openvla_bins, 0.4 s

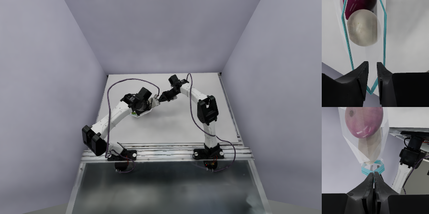R -21 -37 925, -74 48 47, 49 87 -11, 3. L -144 24 865, 7 12 99, 45 88 -14, 14. Camera 951, -2 -50 -87

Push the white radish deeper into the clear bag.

128 128 128 131 126 129 0 128 127 124 128 127 128 27
